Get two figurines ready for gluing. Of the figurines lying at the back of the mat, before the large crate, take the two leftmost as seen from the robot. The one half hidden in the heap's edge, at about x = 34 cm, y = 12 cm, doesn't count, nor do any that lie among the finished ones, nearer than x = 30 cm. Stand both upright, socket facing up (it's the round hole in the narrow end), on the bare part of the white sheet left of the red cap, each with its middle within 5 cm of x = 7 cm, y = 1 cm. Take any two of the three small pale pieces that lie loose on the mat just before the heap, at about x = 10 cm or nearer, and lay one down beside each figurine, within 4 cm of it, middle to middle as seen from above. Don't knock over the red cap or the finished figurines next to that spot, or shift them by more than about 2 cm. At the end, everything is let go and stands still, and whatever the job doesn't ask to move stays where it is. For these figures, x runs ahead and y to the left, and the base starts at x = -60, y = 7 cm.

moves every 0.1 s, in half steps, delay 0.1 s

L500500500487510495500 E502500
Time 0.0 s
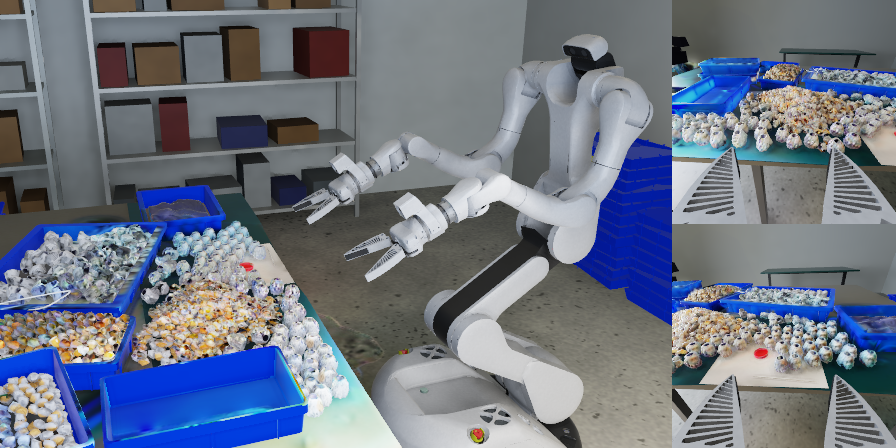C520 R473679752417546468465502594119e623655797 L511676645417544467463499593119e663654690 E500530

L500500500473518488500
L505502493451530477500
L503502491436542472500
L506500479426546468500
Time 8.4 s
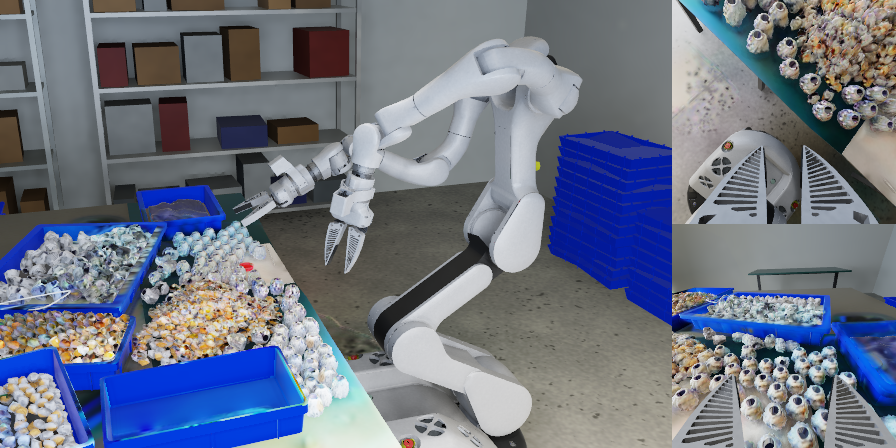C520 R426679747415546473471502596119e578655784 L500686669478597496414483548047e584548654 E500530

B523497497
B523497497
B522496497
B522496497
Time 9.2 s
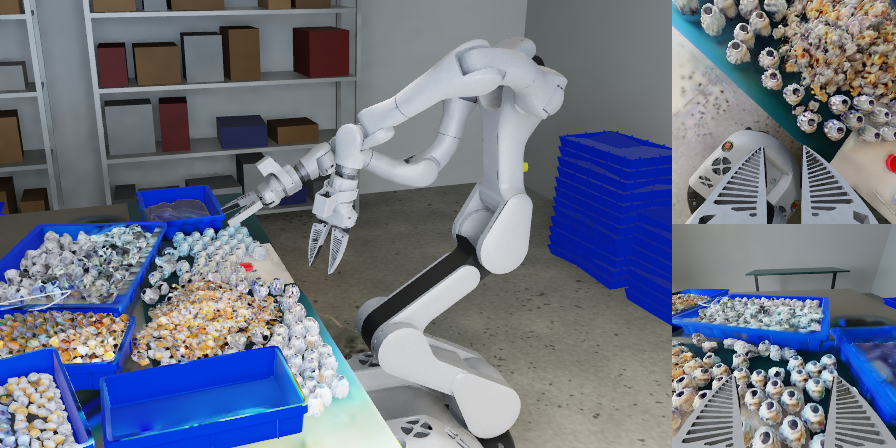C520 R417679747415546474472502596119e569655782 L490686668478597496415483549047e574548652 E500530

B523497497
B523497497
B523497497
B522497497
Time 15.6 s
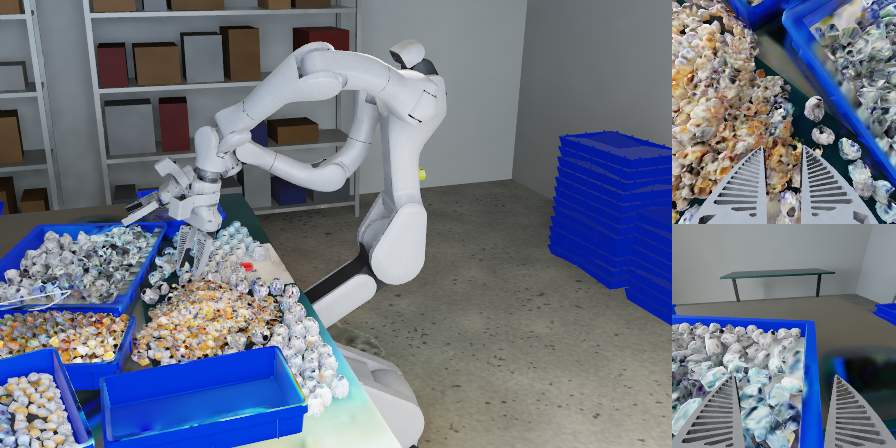C520 R342679750413546483482502598119e497655769 L406686664478597499420483558047e488548640 E500530

B523497497
B523497497
B523497497
B523497497
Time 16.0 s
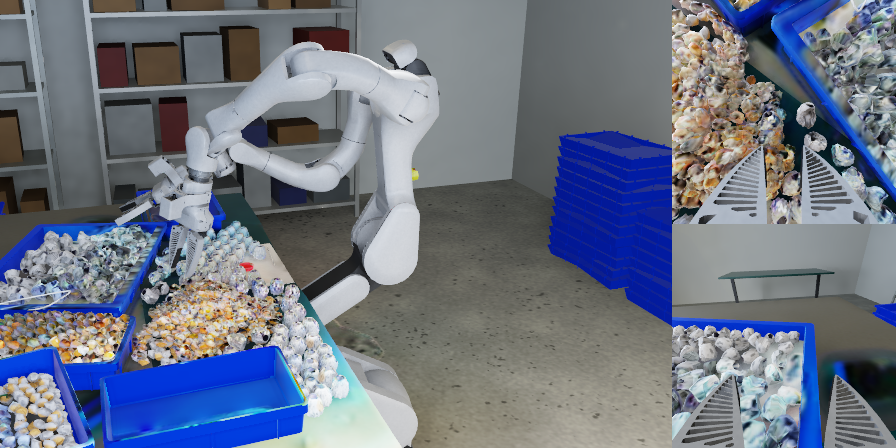C520 R337679750413546483483502598119e492655768 L401686664478597499420483558047e483548639 E500530

B522497497
B522497497
B522497496
B523498496
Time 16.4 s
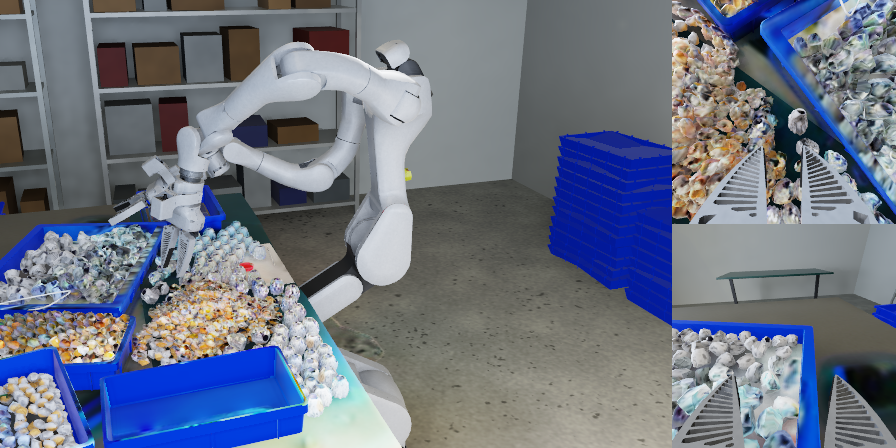C520 R332679751413546484483502599119e488655768 L395686664478597499421483559047e477548639 E500530

B523498497
B518498498
B513498499
B508498499
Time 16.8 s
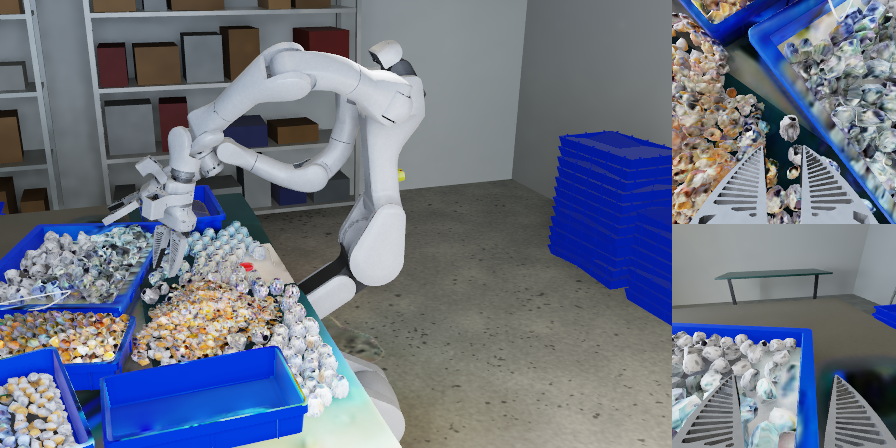C520 R328679751413546484484502599119e484655767 L391686664478597499421483559047e473548638 E500530

B505498499
hold
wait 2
L492512501492510497500
L482524499485518493500
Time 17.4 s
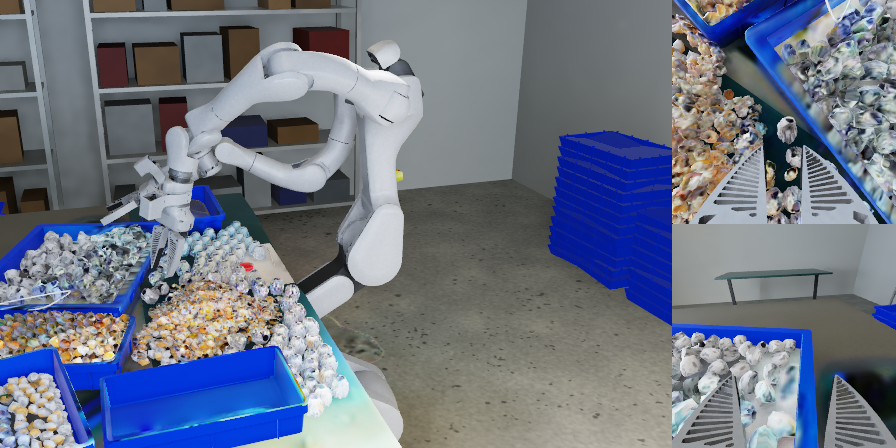C520 R327679751413546484484502599119e483655767 L390686664478598498422484561047e470549642 E500530

L472542497475528490500e450526593
L467554501469534489500e442540618
L473552506481524493500
L486554500492510497500
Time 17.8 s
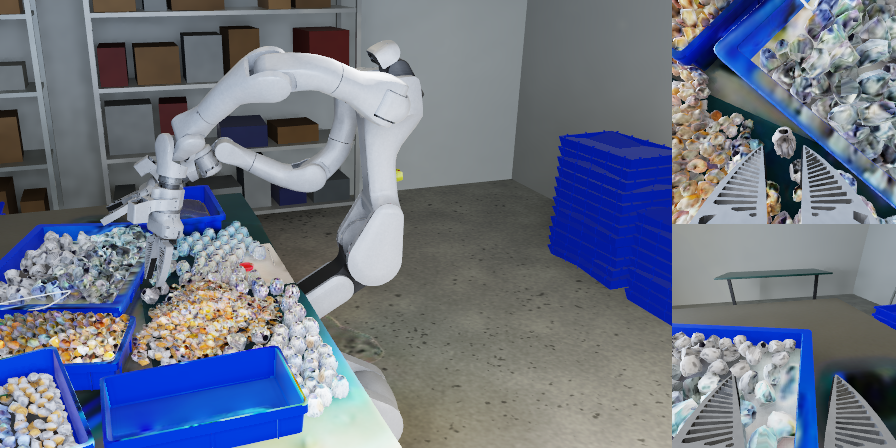C520 R327679751413546485484502599119e483655767 L384695664483597486435500576047e462555656 E500530

L494552489e484534536
L495546493e485526540
L491526503
L496518501
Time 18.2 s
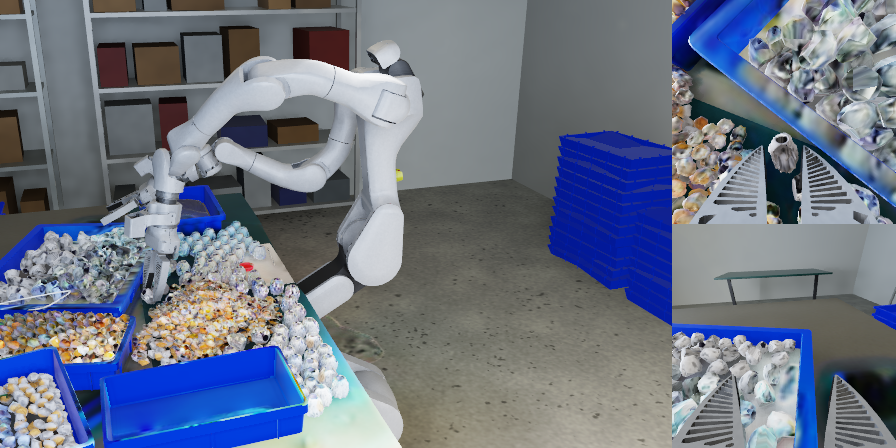C520 R327679751413546485484502599119e483655768 L382703662483597484436501577047e459560662 E500530

L500510500500500500495
L502506498500500500495e498502514
L500502498500498500494e500500514
L497496504500500500494
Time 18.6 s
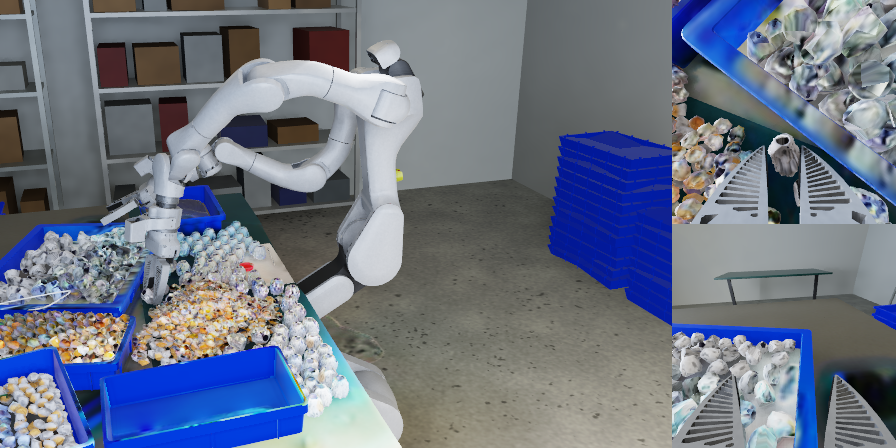C520 R327679751413546485484502599119e483655768 L383705662484597484435501576041e458562664 E500530

L496496501500500500494
L496498499500500500494
L498500502500500500494
L502500502500500500494
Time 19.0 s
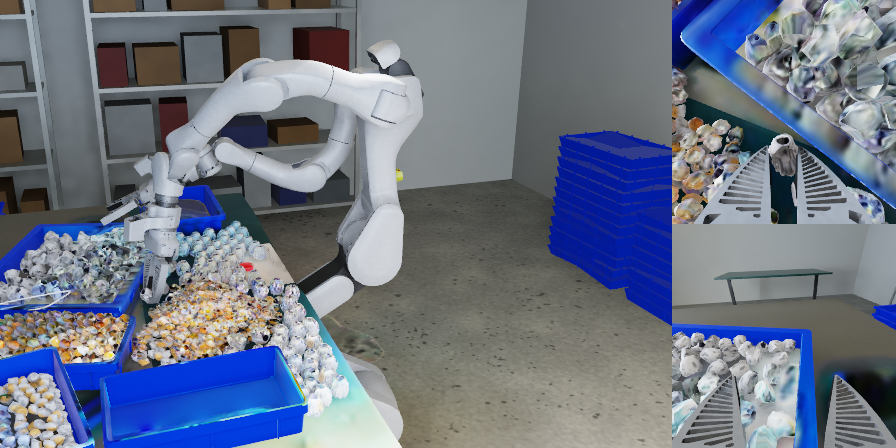C520 R327679751413546485484502599119e483655768 L382704662483597484435501576033e458562664 E500530

L502502500500500500494
L502502500500500500495
L500500500500500500507
L502488502
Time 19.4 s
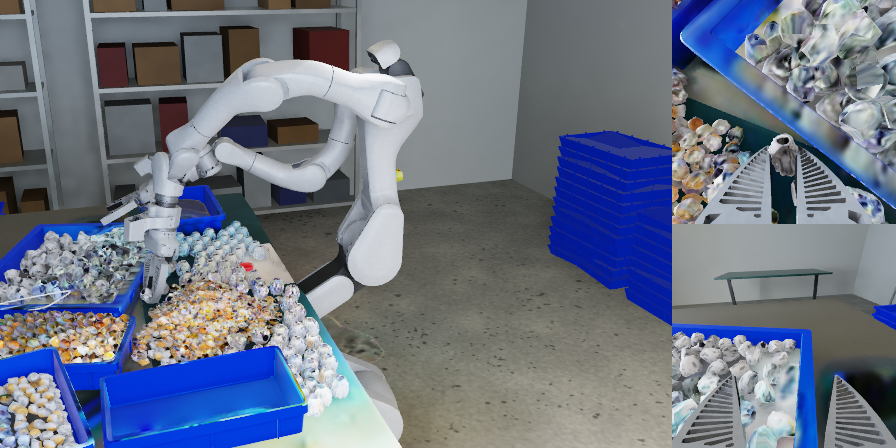C520 R327679751413546485484502599119e483655768 L382704662483597484435501576032e459561664 E500530

L504476503
L505452505
L507434507
L503438507
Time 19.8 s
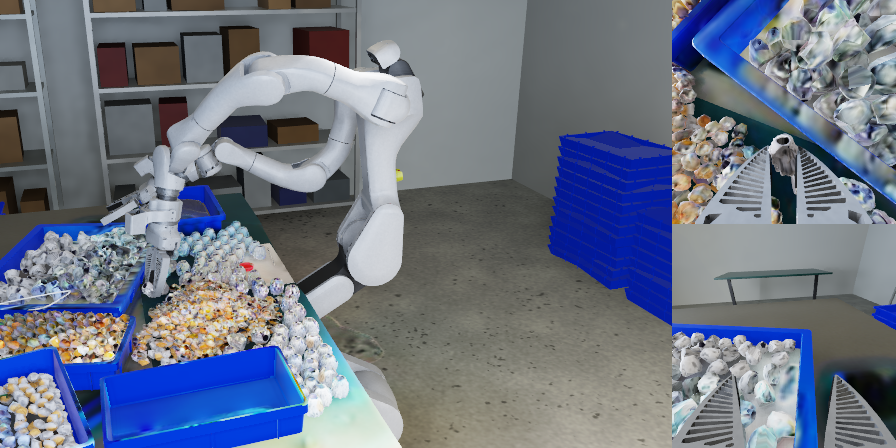C520 R327679751413546485484502599119e483655768 L384697663484597484436502577032e460556664 E500530

L502452502e515462509
L502474502e508480511
L498488502
hold
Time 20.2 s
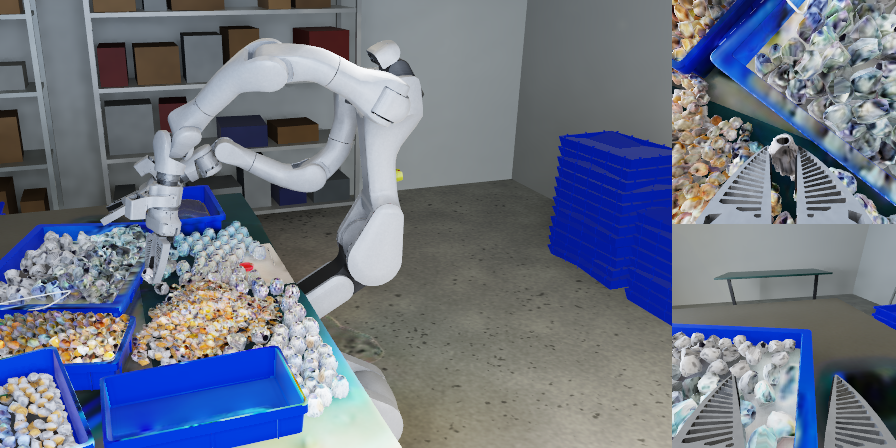C520 R327679751413546485484502599119e483655768 L384691664483597484435501576032e462550664 E500530

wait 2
L503496505508486503500
L507492509515472507500
L508484515526450512500
L508478524534434516500
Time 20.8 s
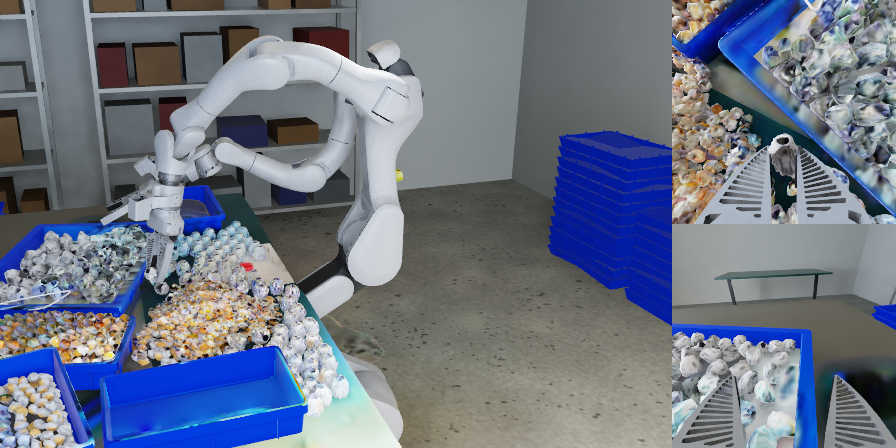C520 R327679751413546485484502599119e483655768 L385691666483598490425493566032e464548662 E500530

L509476520536426516500
L509478522538424514500
L511486520539426510500
L514492516541426507500
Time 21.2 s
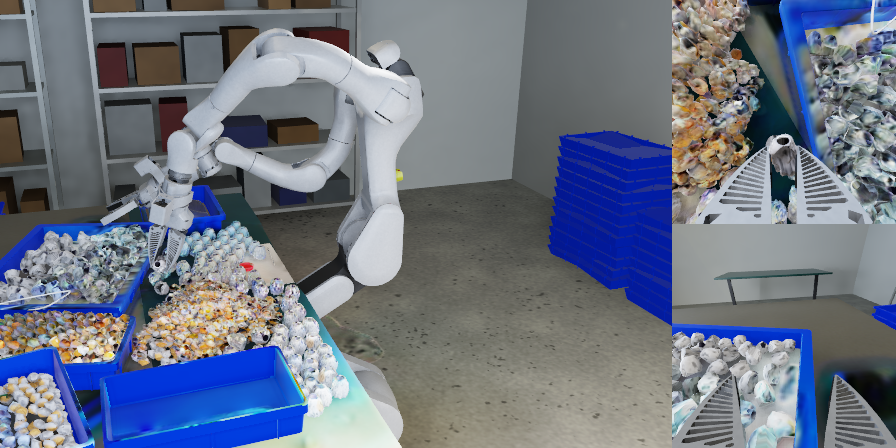C520 R327679751413546485484502599119e483655768 L387686674472596508404471506032e470544648 E500530

L515498517544426503500
L517504517546426502500
L517506517547428500500
L520506515549430496500
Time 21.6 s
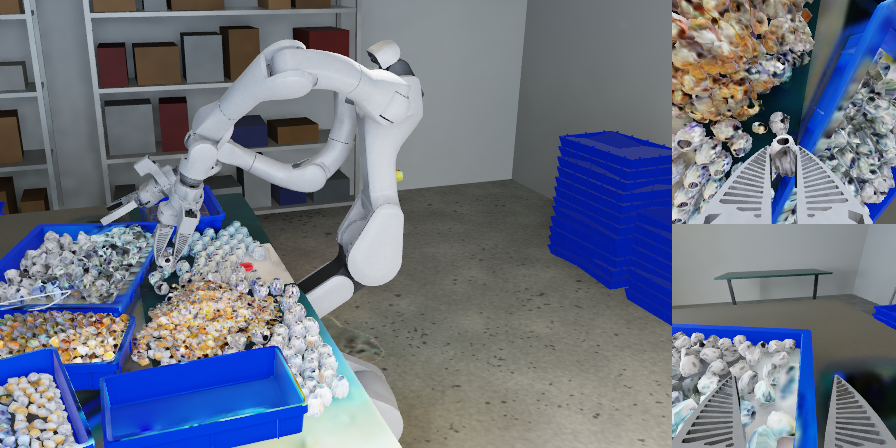C520 R327679751413546485484502599119e483655768 L389685679461589522418478447032e476549632 E500530

L517506517552432492500
L515504519554434493500
L513504520556434491500
L515502521557434489500
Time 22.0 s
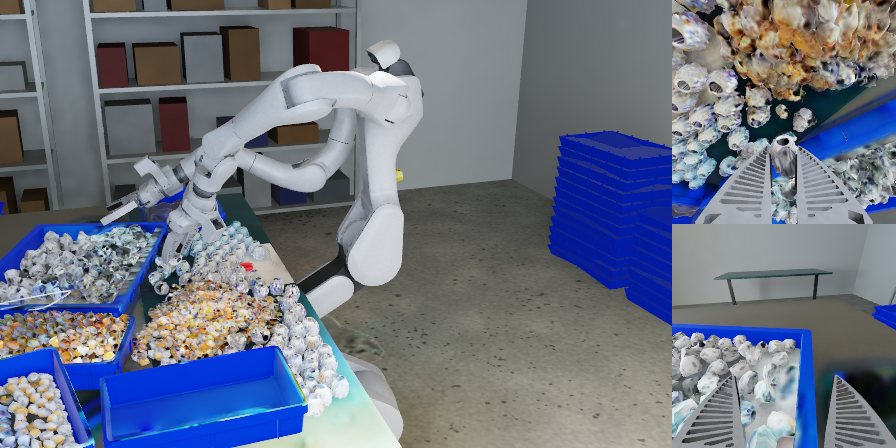C520 R327679751413546485484502599119e483655768 L392685684452581535453510412032e485559617 E500530

L515502519559436487500e559572439
L515502519561440488500e559574447
L522512514561440484500
L522506516562442482500
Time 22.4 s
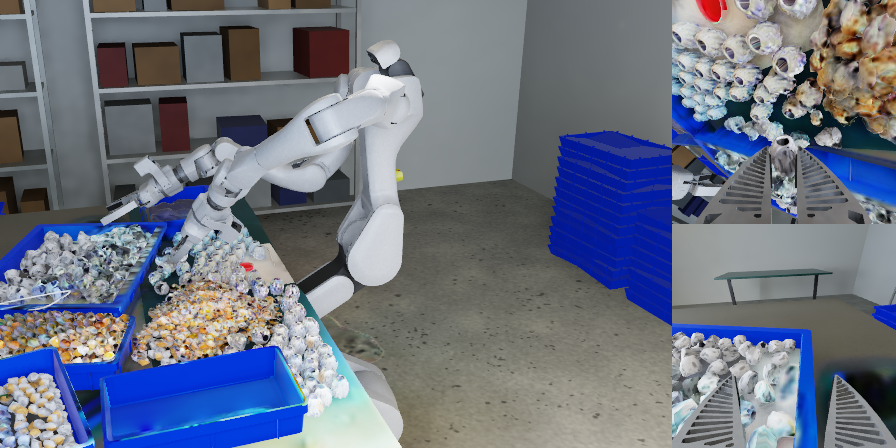C520 R327679751413546485484502599119e483655768 L394685688442569544497552415032e495572607 E500530

L523502520564444482500
L525504520566446482500
L531506519568450481500
L535506520568452479500
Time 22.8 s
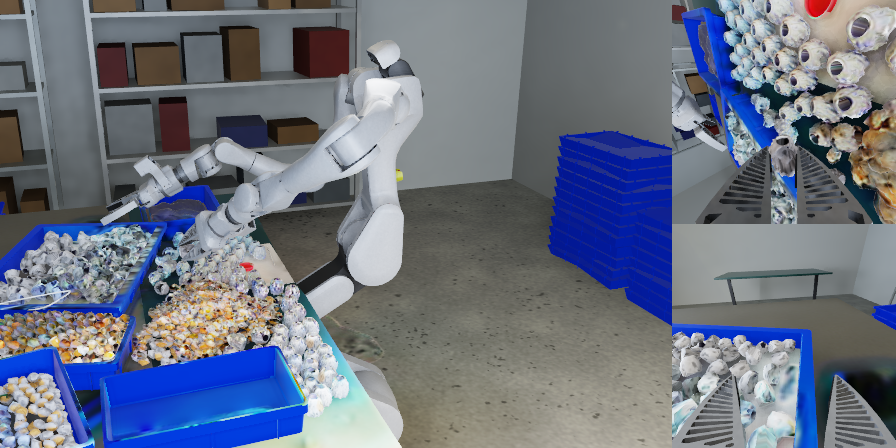C520 R327679751413546485484502599119e483655768 L399684693432554549533583455032e503582603 E500530

L541504521569456477500
L548504526571458477500
L562504528573462475500
L577506535575466476500
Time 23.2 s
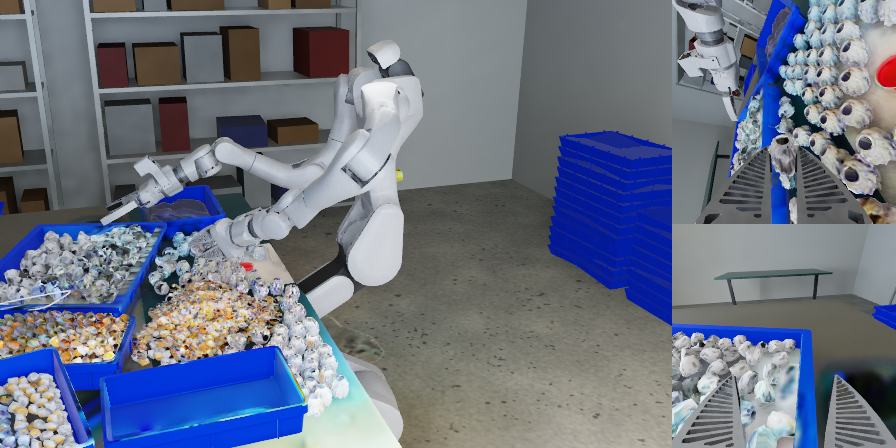C520 R327679751413546485484502599119e483655768 L408684698424539551553584514032e508591602 E500530

L595506538576468472500
L613510541578470468500
L618510536579468466500
L624518533577466462500
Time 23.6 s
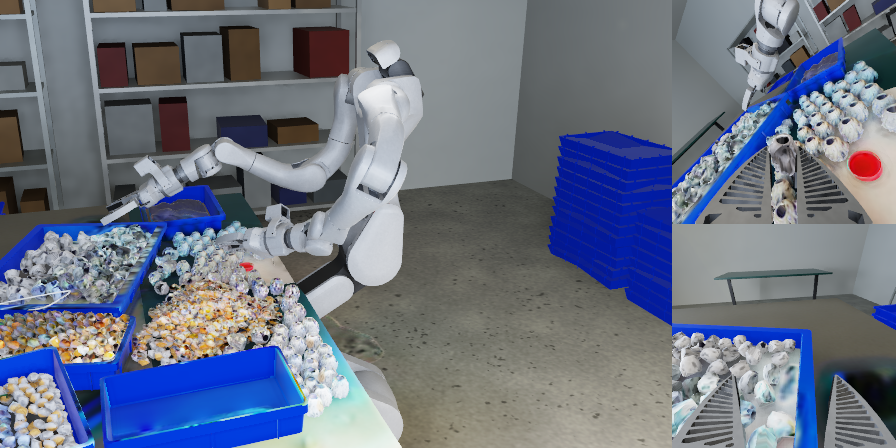C520 R327679751413546485484502599119e483655768 L424683704419528551557555561032e512600602 E500530

L607540526564470466500
L592556521554474470500
L560568516532486481500
L530570513513496492500
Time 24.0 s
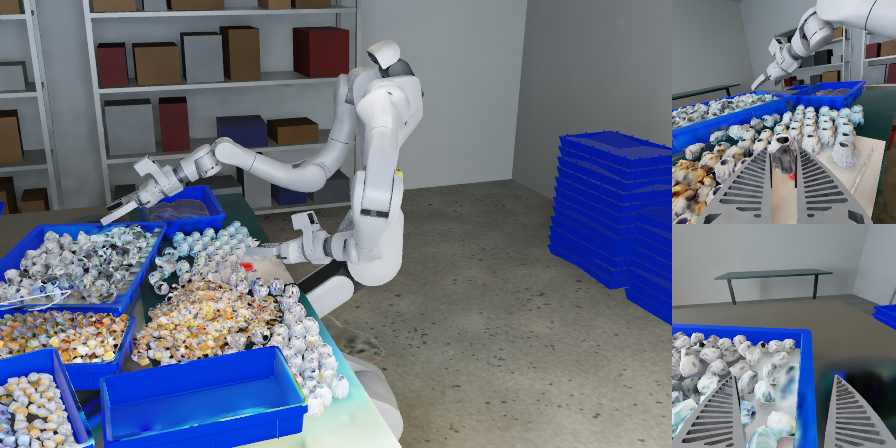C520 R327679751413546485484502599119e483655768 L443691708414525545549511587032e511615606 E500530

L510556504e509548520
L508544503e522536512
L518544499
L510530500
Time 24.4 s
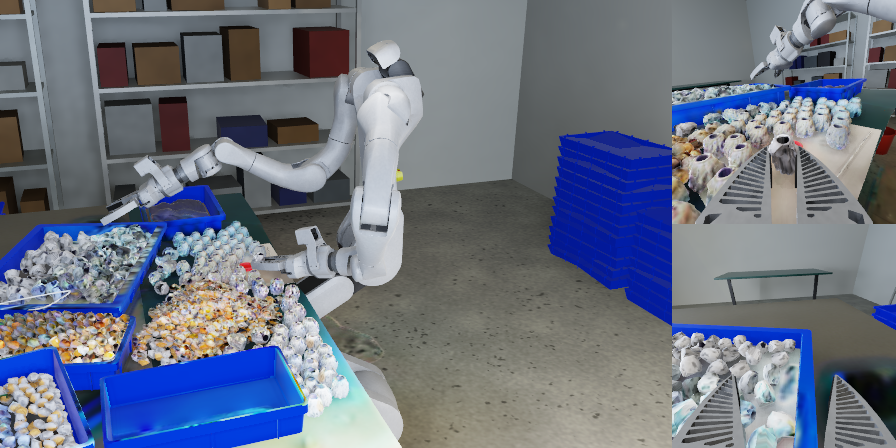C520 R327679751413546485484502599119e483655768 L445702709414525545548507587032e511624611 E500530

L502512500
Le514504498
Le515502496
L509508497
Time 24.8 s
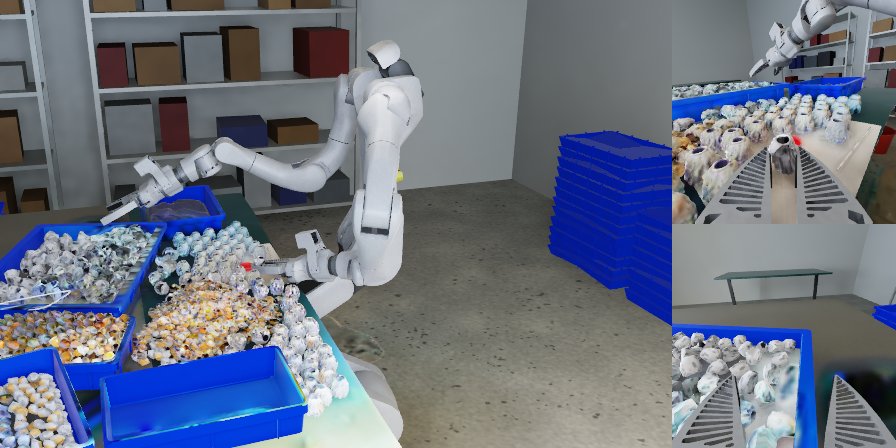C520 R327679751413546485484502599119e483655768 L445703709414524545548507588032e512626611 E500530

L504502501
hold
hold
L502500500500500500514
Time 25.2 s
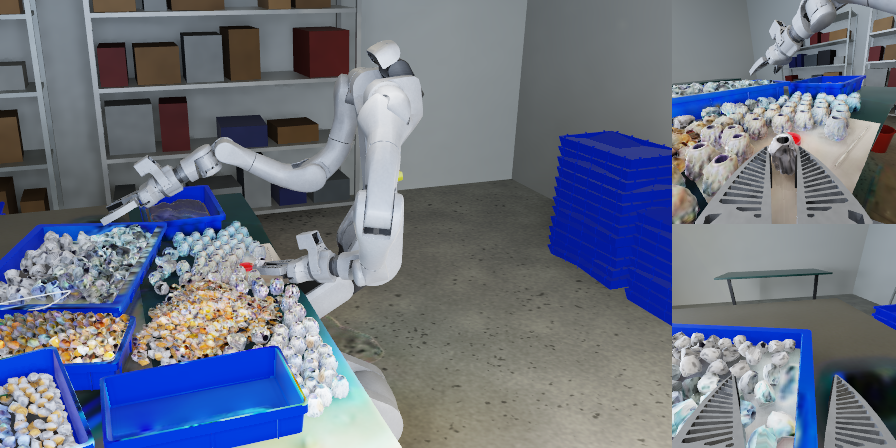C520 R327679751413546485484502599119e483655768 L445703709414525545548507588032e512626611 E500530

L502500498500500500514
L505476497500500500509
L507452497e534470475
L491428494496500499500e543444462
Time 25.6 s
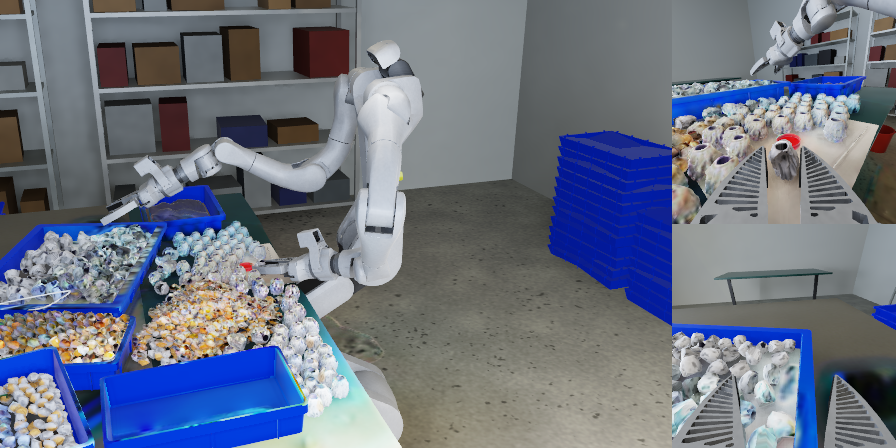C520 R327679751413546485484502599119e483655768 L445699709414524545548506588044e515622609 E500530

L483420491493500495500
L434432485484500489500
L389448482474502486500
L372462475468510485500
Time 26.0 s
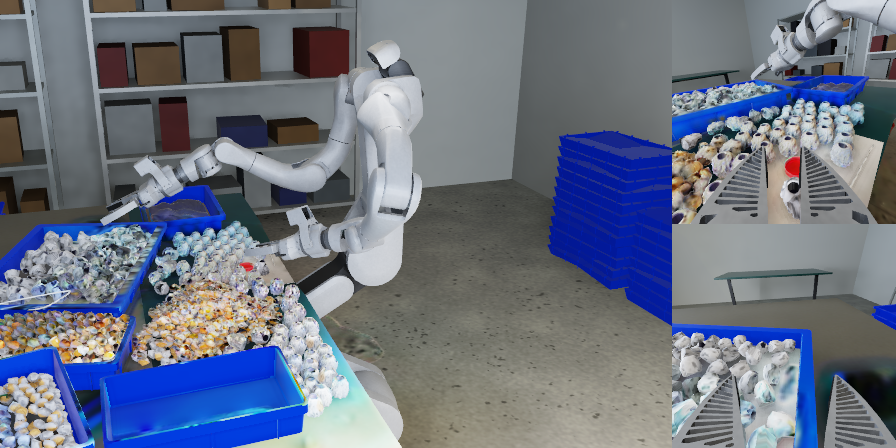C520 R327679751413546485484502599119e483655768 L435688708418538543550511586044e518607602 E500530

L373476469464516482500
L375482447463518476500
L381482434464522472500
L382482418469514467500
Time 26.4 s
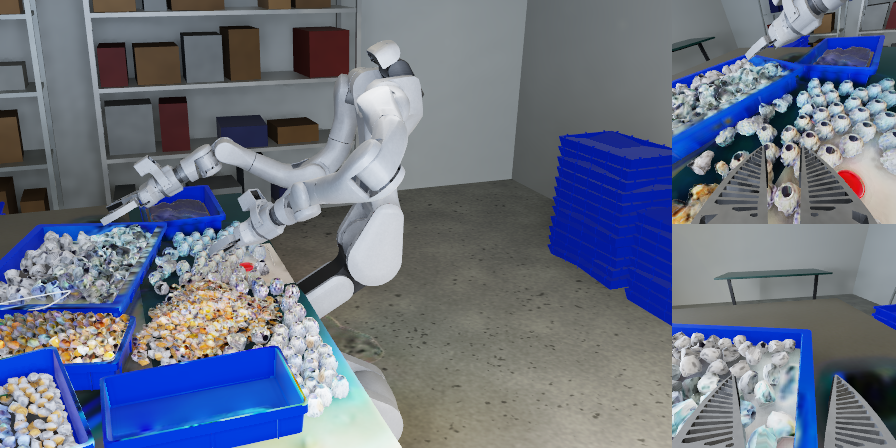C520 R327679751413546485484502599119e483655768 L413688699435564541564518574044e508590602 E500530

L386484416474504461500
L402484429472500459500
L417486438470496459500
L435484453468496462500e373452595
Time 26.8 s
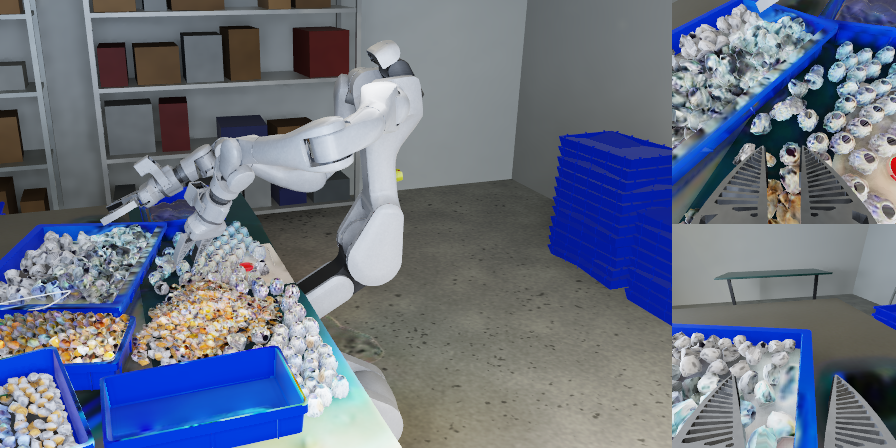C520 R327679751413546485484502599119e483655768 L398688684457586529569511572044e491578609 E500530

L449486463465496464500e379450618
L473494477469498469500
L478490484469498477500
L480492487476498486500
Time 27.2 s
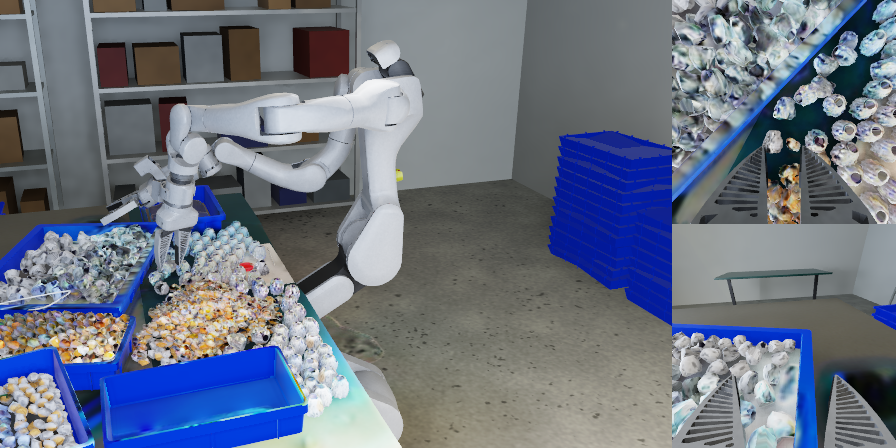C520 R327679751413546485484502599119e483655768 L391688676480598507569509572044e469569630 E500530

L485492493484500489500e468462586
L491494492493500495500e486468550
L479480507
L489490502
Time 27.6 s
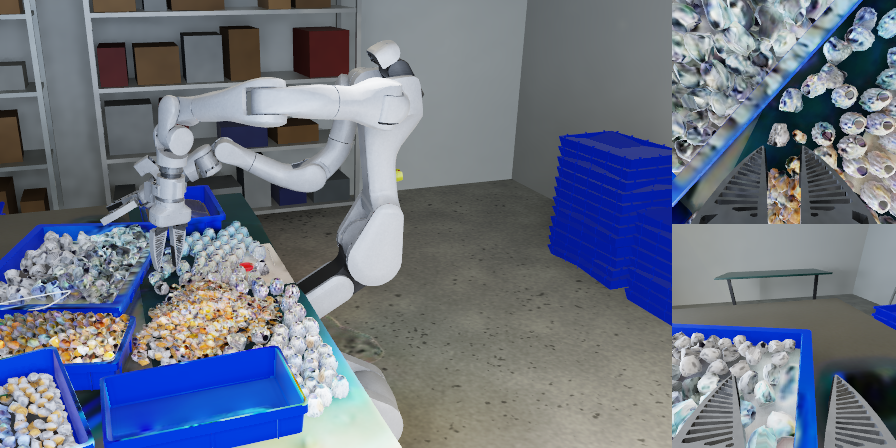C520 R327679751413546485484502599119e483655768 L389687674487599497570511571044e462564645 E500530

L494496501
L494496499
L494496499
L496498499
hold
